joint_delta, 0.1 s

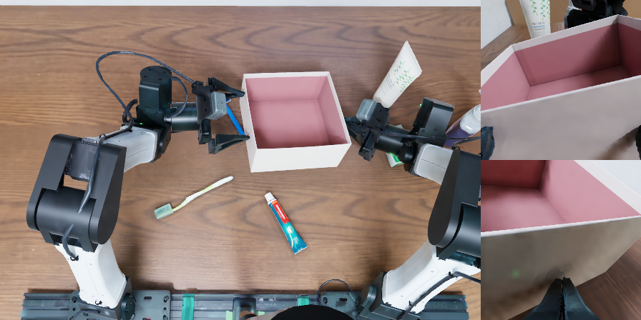R joints -16 109 46 11 -69 -59, 386 -202 96, 48 83 -29, 88 -46 15, 2. L joints -13 113 54 30 69 32, 377 11 138, 12 -98 -18, -99 -11 -7, 94. Camera 19 13 895, 33 0 -94, 1 -100 0

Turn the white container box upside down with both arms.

R516485508479438485501 L476506506498519496500
